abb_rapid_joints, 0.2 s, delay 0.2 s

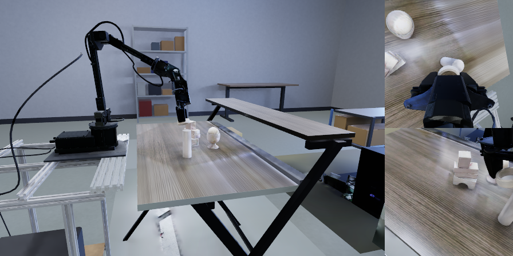R joints -9 -3 31 -27 56 23, 267 -102 123, 9 -41 -91, -33 -87 36, 41. Camera 111 -864 283, 24 94 -24, 97 -24 0
MoveAbsJ [-9.1,-3.3,30.9,-26.9,55.9,22.9], vmax, fine, tool0;
g_MoveTo 41.0;

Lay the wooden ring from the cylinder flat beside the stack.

MoveAbsJ [-6.3,-1.5,35.9,-14.5,52.8,19.4], vmax, fine, tool0;
g_MoveTo 0.0;
